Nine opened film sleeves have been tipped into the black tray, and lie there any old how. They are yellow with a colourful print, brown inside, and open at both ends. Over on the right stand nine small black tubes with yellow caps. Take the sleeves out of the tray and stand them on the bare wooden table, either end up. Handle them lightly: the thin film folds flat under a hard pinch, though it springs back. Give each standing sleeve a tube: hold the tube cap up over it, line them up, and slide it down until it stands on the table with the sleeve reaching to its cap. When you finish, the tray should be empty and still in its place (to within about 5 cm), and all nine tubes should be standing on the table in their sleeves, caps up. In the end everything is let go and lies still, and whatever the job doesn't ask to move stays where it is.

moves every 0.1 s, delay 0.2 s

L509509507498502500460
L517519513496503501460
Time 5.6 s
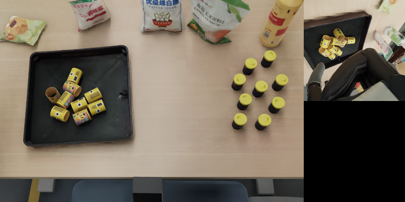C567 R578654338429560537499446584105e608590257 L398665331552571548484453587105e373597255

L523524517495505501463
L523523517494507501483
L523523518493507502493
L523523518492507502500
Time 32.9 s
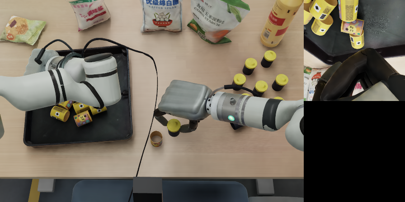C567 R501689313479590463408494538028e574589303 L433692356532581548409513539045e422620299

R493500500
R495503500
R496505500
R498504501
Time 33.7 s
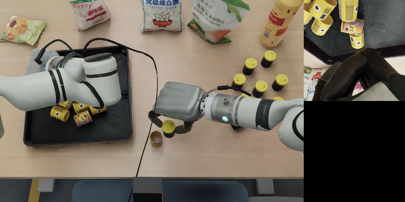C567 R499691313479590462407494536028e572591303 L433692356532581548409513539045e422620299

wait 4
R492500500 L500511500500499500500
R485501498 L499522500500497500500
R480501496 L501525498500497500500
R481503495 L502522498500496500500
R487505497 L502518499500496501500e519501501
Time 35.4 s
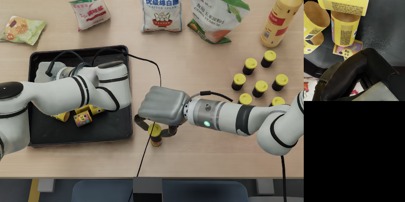C567 R490695312479590463407493537028e567597304 L433707357527581552405514529045e433623298

R500505498 L501506501
R501503499 L500503501
L502503499500500501478
L502503499500500501478
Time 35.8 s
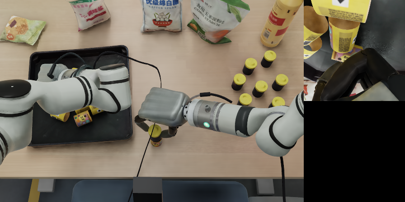C567 R490696312479590463407493537028e567598304 L433709357527581552405514529045e435622298

L502502499500500500490
L503503498
L503502498
L502502498
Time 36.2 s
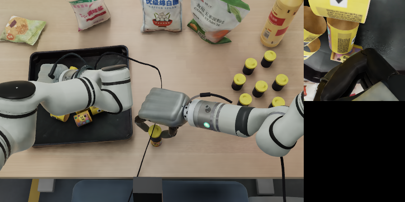C567 R491697312479590462407493537028e567598304 L433709357526581552405512529026e437623298

L502502498
L501501498
L501501499
hold
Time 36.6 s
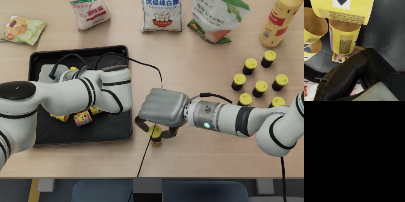C567 R491697312479590462407494537028e567598304 L433710357527581552405513529026e437623298

hold
hold
hold
R500506500 L499493500
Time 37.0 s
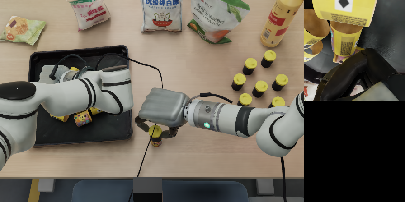C567 R491697312479590462407494537028e567598304 L433710356527581552405513529026e436622298

R500511500500499500500 L499486500
R499515498 L497480502
R499516497 L496479503
R499514497 L497480503501501500500
R499512498 L496480502
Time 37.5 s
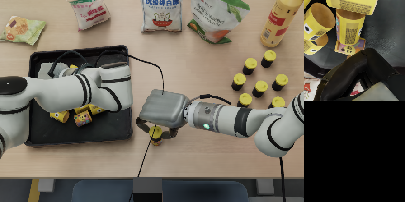C567 R491702313479590462407494536028e566602303 L434704356527581551405514529026e433620300

R499507499500500500526 L498481501500507501500e483484509
R499504498500500500526 L500481500500512501500e478482509
R500503498500500499515 L503482499500515501500
R500502499500500499505 L506484497500516501500
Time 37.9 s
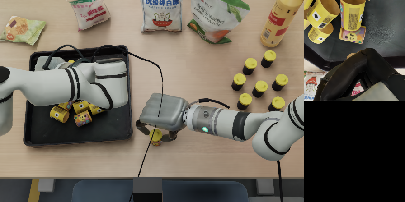C567 R491705312479590463407493536037e565605302 L435698356531581549408514536026e428616302

L510489495500517502500
R498499498 L511492494500516502500
R498495499 L512495494500516501500
R499492500 L513496494500517501500
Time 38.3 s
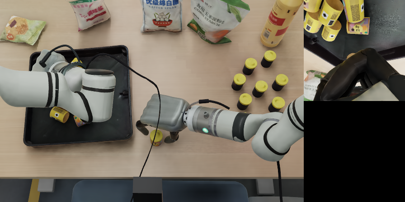C567 R491705312480590463407494536043e565605302 L439693353541582539419513558026e420611303

R500488502 L513498494500517501500
R500486501 L514499494500517501500
R504486503 L513500493499516502500
R509488505 L514501493499516502500
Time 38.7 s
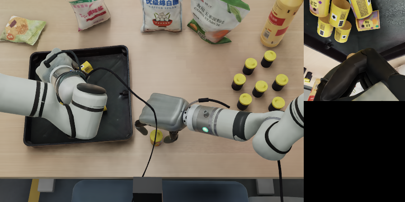C567 R491701312480590462407494536043e566602303 L446693351549583528435513575026e416609303

R513492506 L514501494500517501500
R514495506500501500500 L514501494500517501500
R515498506 L513501493500516502500
R516499506501502500500 L514501494500517502500
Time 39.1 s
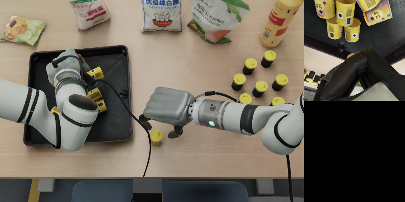C567 R494697314479590462407494537043e569597303 L452693348553584515454513588026e414606304

R517499507 L515501494500517502500
R517499507 L514501494500517502500
R517500508501501499500 L515501493501517502500
R517501507501502499500 L514501494501517502500
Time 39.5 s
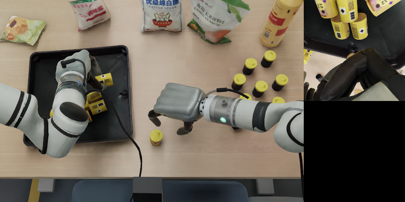C567 R500697316478590463408493538043e572596302 L459694345553585502475513596026e413604304

R516501507 L515501494500517503500
R517501507500502500500 L514501494500516503500
R517501507 L515501494501517502500
R517502507 L515501494501517502500
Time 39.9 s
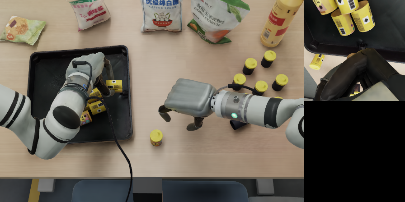C567 R506697319477590463409493541043e574595301 L465695342549587490498512599026e412601305

R516501507501501499500 L514501494501517503500
R516501507501502499500 L514501495502517503500
R517501507 L514501495502516503500
R517501507500502500500 L514502495502516503500
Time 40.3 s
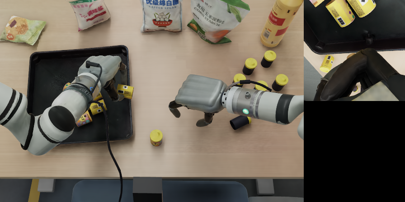C567 R512697321477590464410494542043e576594300 L472696339543588480521512597026e413598306

R517501507 L515501494502517503500
R516501507501501499500 L514502494502517503500
R517501507501501499500 L514501495502517503500
R516501506500502500500 L513502495503516503500
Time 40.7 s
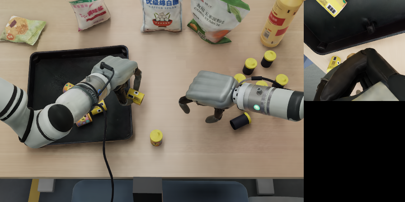C567 R518698323476590464410494544043e578594300 L477697336536589473540511591026e415597307

R517502507 L514501495503516503500
R516501506501502500500 L514502493503516503500
R516501506 L516502493503517503500
R517501506 L515503493503517503500
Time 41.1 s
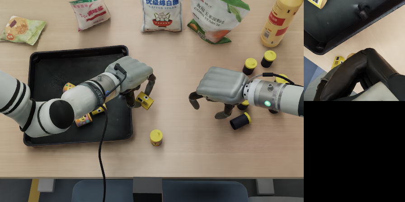C567 R524698326475590465411493546043e579595298 L484697333525592469561510578026e417595309

R517501507500501499500 L515503493504517503500
R516502506 L515503493504516503500
R515501506500502500500 L515503492504516503500
R515501506 L516503492504517503500
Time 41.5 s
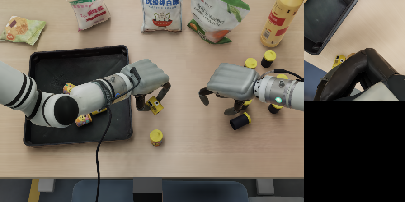C567 R530698329475590465412494547043e580595297 L491698330514594469577509563026e420594309

R513502504500501500500 L516502493505517502500
R513502504501501499500 L516501494505516502500
R511501503501502499500 L516502493505515502500
R511501504 L517502492506516501500
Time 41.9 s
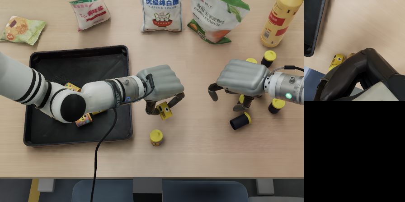C567 R535699331474590466413494549043e581596297 L496699328505596472588509546026e423595310

R511500505500502500500 L517503492506516501500
R510501504 L516503493506515501500
R508501502 L516502493506515501500
R508501502500501500500 L516502493507516500500
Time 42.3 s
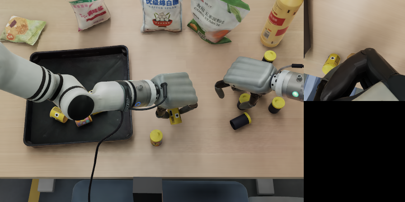C567 R539699333473590466414494551043e582597296 L503700325498598479596508527026e426597310

R507501502500502500500 L516502493508516500500
R507501502 L515503494508515500500
R506501502500502500500 L516503493508515499500
R506501502 L516503493509515499500
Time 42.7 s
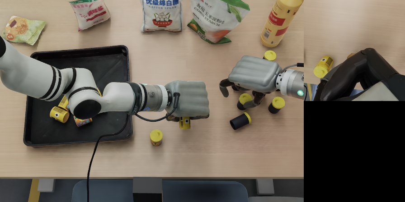C567 R542699334473590467415494553043e583598295 L510701321494599490600506504026e430600310

R505501502500502500500 L516502492509515499500
R505500502 L516502492509515498500
R505500502500502500500 L515502493510514497500
R505500502 L515502493510513496500
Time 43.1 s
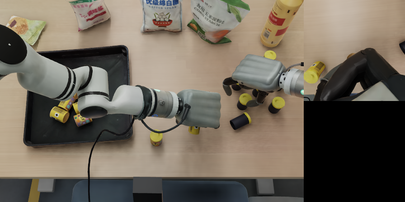C567 R544699334472590467416494554043e584599294 L516702319495600504599505484026e436601309

R505500502501502500500 L513502493510513496500
R505500503 L511502494511513495500
R505500503500502500500 L509502495511512494500
R505500503 L508502495510511494500
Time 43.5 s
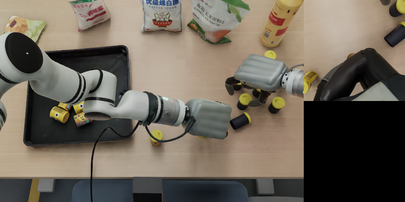C567 R546699335471590468417494556043e584599294 L522703316503598519594504467026e440604308

R505500502500502499500 L506502495511510494500
R505501502 L506501495511509493500
R503500501 L503502496506505495500
R503500502 L503502497506504495500
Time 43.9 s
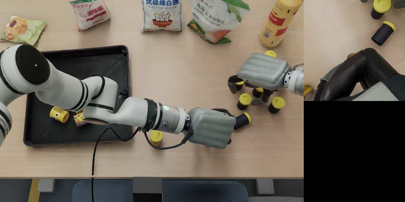C567 R547699336471590468418494558043e585599293 L525703315515593533589502455026e441609306

R504500502500501500500 L505501497509506494500
R504500502 L503502496506504495500
R503501501 L504502496503502497500e496510495
R503501501 L505501497503502498500
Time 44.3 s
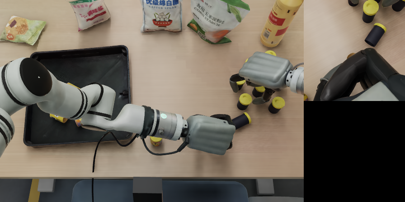C567 R548699337471590469419494558043e585599293 L527703314524588541586500450026e441613304

R503501500 L504501498
hold
hold
hold
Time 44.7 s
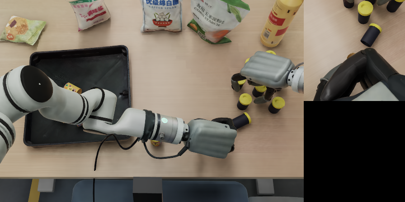C567 R549699337471590469419494558043e585600293 L528704313526587543586500448026e440616302

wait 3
R500507500 L501506500
R500515500 L502512500
R500515499 L501514498
R499511499 L501511498
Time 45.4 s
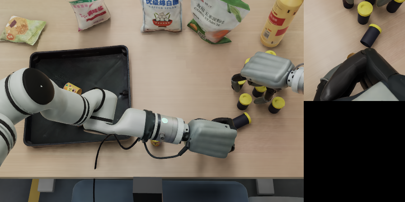C567 R549701337471590469419494559044e584601293 L528705314526587543586500448026e441617302

R500506500501500500475 L499508496
R500503499500500501475 L497506494
R500501500500501500487 L496505492
L495505492
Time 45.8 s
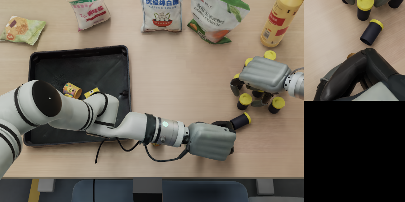C567 R549705337470590469419494559029e583606291 L528709313526586543586500448026e442621299

L497504494499500500525
L498503497499500500525
R500496500500499500507 L500502499500500500514
R500492500 L500501500500500500505
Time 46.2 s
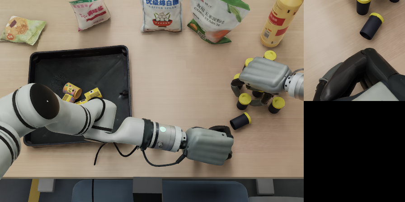C567 R549705337470590469420494559029e584606291 L527710311527586543585499448038e442622298

R500488501 L499500499
R499486501
R499485501 L499488500
R499484501 L499477502
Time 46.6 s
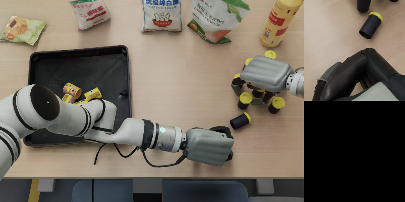C567 R549702336471590469419494558029e585602292 L527710310527587542585499448044e441621299

R497485499 L492472506498496502500
R495486497 L483474510497493504500
R493488495500499500500 L473482513494489505500
R492490494501498500500 L468489515493487506500
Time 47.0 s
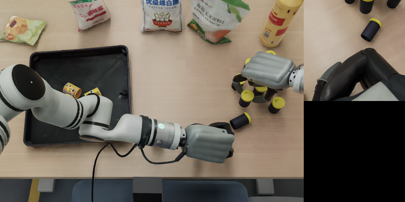C567 R548696335471590469419494558029e586596293 L524701311523588542588501452044e434614304

R491491492501497501500 L465495516492486506500
R490492491 L466497516492486505500
R491493492500497500500 L465499516492486505500
R491494492 L465499515492486505500
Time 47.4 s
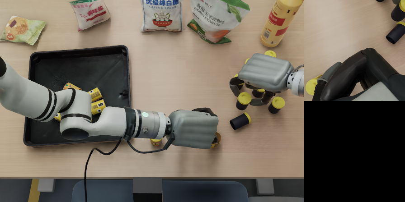C567 R545694332472590468417494556029e586592294 L513698316510593536594503466044e424607306

R492495493501497500500 L466498516492486505500
R492496492 L466498516492486504500
R492496494500498500500 L466498516492487503500e477490495
R492496494500498500500 L465499515492486503500
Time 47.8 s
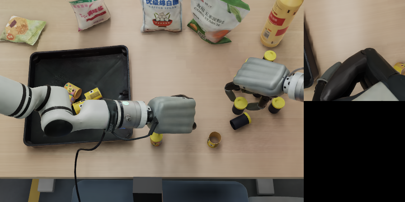C567 R542692328473590467415494553029e587589294 L499698322498597526599506485044e414603305

R494496495501497500500 L465499516492486503500
R494497494500497501500 L466499515491486502500
R494497496500497500500 L466499517492487502500
R494497495 L464500516492487502500
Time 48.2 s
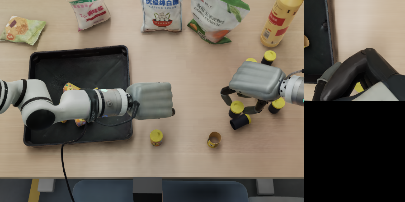C567 R540691325474590466414494550029e586588294 L486698327491599512600509504044e406599303

R495497496500497500500 L464500517493487502500
R496498496 L464500517493487502500
R496498497501497500500 L465499517492487501500
R496498496 L464499517493487501500
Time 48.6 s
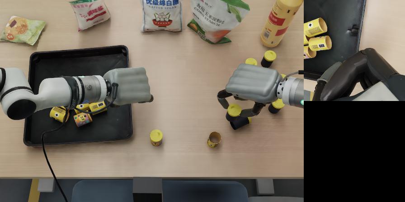C567 R538690323476590465412494546029e586587295 L471698333489599495596512524044e402593302

R496498497500497500500 L465498519494487501500
R496498497500497500500 L466499517493487500500
R497498498501497500500 L466498518493488499500
R497498498501497501500 L466498518494488499500
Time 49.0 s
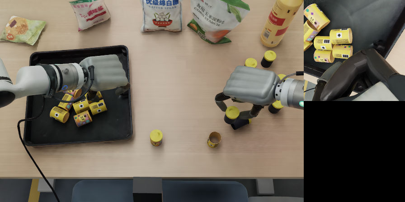C567 R536690321477590464410494543029e585586295 L457699339492598480590516541044e401588302

R497498497 L468498517494488500500
R496499497500497500500 L472499514493487499500
R496499497 L477499513494488498500
R496499498500497500500 L480499511494488498500
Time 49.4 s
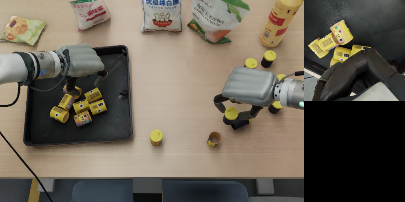C567 R535689320478591464409494540029e585586295 L445698343499595469582519554044e402586303

R497500497 L485499508494487497500
R497499497500498500500 L489499507494487497500
R497499497 L490500505493487496500
R496500497 L490501504493487496500
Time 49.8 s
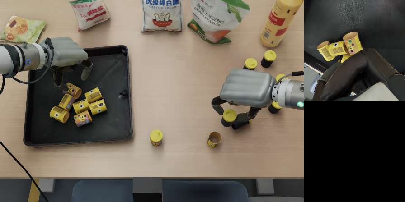C567 R534689319479590463407494537029e584586296 L438698347511591460569522569044e402585303

R498500498 L495500503497493498500
R498500499 L496500502497494498500
R499501500 L495500502496491497500
R499502500 L494501502496492498500
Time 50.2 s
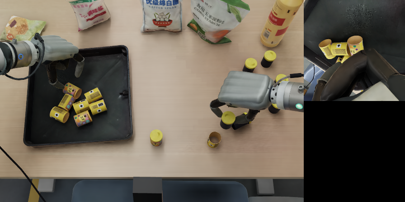C567 R534690318480590462407494537029e584586296 L435698349521587456561524576044e402586303

R499502501 L494501502497494498500
R499502501 L493501503498496499500
R499502501 L495500502499497499500
L498501500
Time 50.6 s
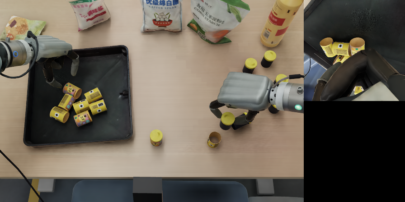C567 R533690318480590462407494536029e584587296 L432698350529584454553526581044e402586303

hold
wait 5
R494500494 L501507498499499498500
R489501487 L502514497498498497500
R486502483 L500516495498497497500
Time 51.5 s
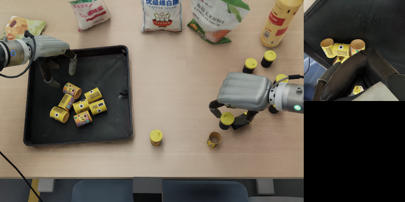C567 R533691318480591463407494536029e584587296 L432699350531583454552525582045e402588303

R488503486 L500513496498496497500
R492502491 L499507498498496497500
R496504495 L500506499498497497500
R498508497 L498508499498498498500
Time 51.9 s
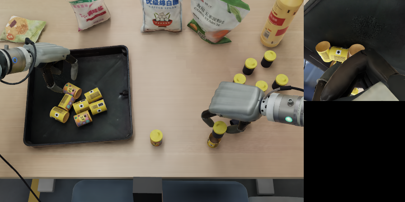C567 R528692312480591463407494536029e585588296 L432703349536581454549526583045e402593302

R499508498 L498510498
R499505499 L499509498
R500502500 L500507498
R500503500 L499506498
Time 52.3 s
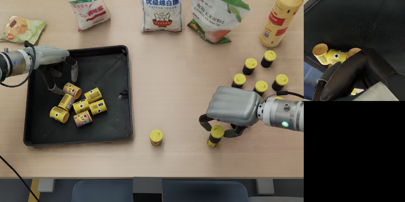C567 R527694311479590463407494537029e585590295 L431707349539579453548526584045e403597302

R500504500 L499507498
R499504499 L499506497500500500478
R500504499 L499504497500500500478
R500503500 L500501499500500500490
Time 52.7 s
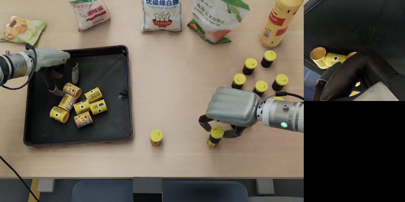C567 R527696311480591463407494537029e584592295 L431709348539579453548526584039e403600301

hold
hold
hold
hold
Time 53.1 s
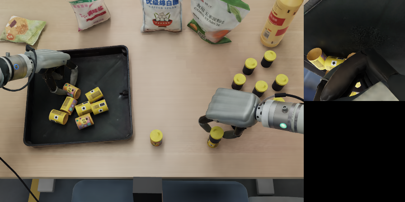C567 R527697311479590463407494537029e584594295 L431709348540579454548526584027e403598301

R500505500500499501500 L500490501
R500510499 L500478501
R500515498 L505468503502502501500
R500516498 L510465503504504502500
R500514499 L521472497506509504500
R500512498 L526479493508513507500
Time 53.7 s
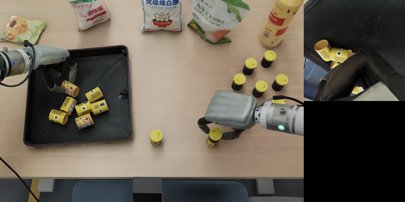C567 R527702312479590463407493536029e584598295 L433700347535581453551526582027e401590302

R500508498500500500526 L532485488508514506500
R501505498500500499526 L533488487509514506500
R501502499500500499514 L533492486509513505500
R501501500500500500505 L533494484508512504500
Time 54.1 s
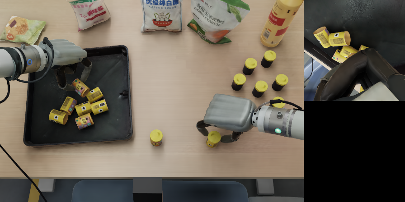C567 R527705311479591463407493536041e583601294 L444695343514591460566522572027e400582302

R500500500 L533495484509513504500
R500499499 L536495484510514503500
R500494499 L535496484510514503500
R501488500 L534496485511514503500
